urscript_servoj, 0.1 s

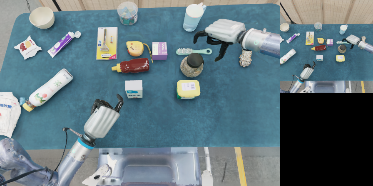R joints 63 -76 -16 -44 -106 51 66, 515 -222 152, -34 40 -85, 72 69 4, 92, tips -33 75 127, -43 155 129, -41 81 83, -51 85 62, -65 76 51. L joints -38 -114 29 -72 79 111 80, 323 140 110, 79 6 -61, 46 -70 54, 86, tips -17 74 135, -10 149 145, 11 77 95, 23 85 78, 40 86 69. Camera 150 0 715, 33 4 -94, 1 -100 -4
servoj([1.1046, -1.3247, -0.2760, -0.7746, -1.8474, 0.8968, 1.1508]) # right
rq_move(24) # right
set_thumb([-0.033, 0.075, 0.127]) # right
set_index([-0.043, 0.155, 0.129]) # right
set_middle([-0.041, 0.081, 0.083]) # right
set_ring([-0.051, 0.085, 0.062]) # right
set_little([-0.065, 0.076, 0.051]) # right
servoj([-0.6597, -1.9926, 0.5010, -1.2560, 1.3716, 1.9414, 1.3989]) # left
rq_move(30) # left
set_thumb([-0.017, 0.074, 0.135]) # left
set_index([-0.010, 0.149, 0.145]) # left
set_middle([0.011, 0.077, 0.095]) # left
set_ring([0.023, 0.085, 0.078]) # left
set_little([0.040, 0.086, 0.069]) # left

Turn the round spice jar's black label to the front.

servoj([1.1451, -1.4014, -0.3147, -0.6570, -1.8878, 0.8892, 1.2190]) # right
rq_move(12) # right
set_thumb([-0.033, 0.076, 0.127]) # right
servoj([-0.6246, -1.9206, 0.4372, -1.3490, 1.3486, 1.9902, 1.2383]) # left
rq_move(9) # left
set_thumb([-0.017, 0.073, 0.136]) # left
set_index([-0.010, 0.150, 0.145]) # left
